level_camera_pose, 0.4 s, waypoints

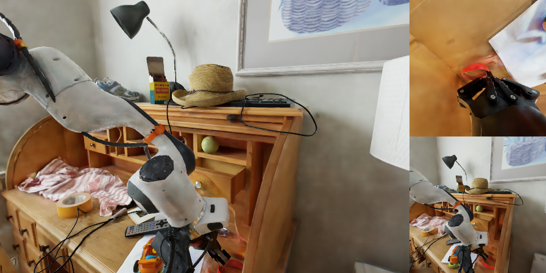R 45 431 463, 40 87 29, -59 0 81, 2. Camera 454, 0 20 98, 100 0 0
R511608366540587529441500581002

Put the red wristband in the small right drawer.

R509597367540587529441500581000
